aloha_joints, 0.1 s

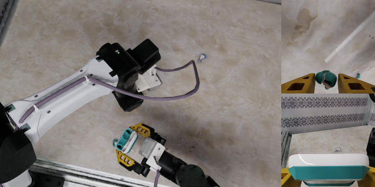R joints 57 95 16 77 -15 0, 175 39 153, 32 95 -4, 95 -32 0, 59. L joints -37 116 94 -69 7 12, 295 63 86, -8 -8 -99, -74 -66 11, 22. Camera 151 -7 779, 24 6 -97, 21 -98 -1
[-0.652, 2.026, 1.646, -1.207, 0.120, 0.216, 0.24, 0.990, 1.662, 0.277, 1.350, -0.264, 0.001, 0.64]

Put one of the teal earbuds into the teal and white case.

[-0.597, 1.826, 1.527, -1.133, 0.316, 0.401, 0.20, 0.990, 1.662, 0.277, 1.350, -0.264, 0.001, 0.53]
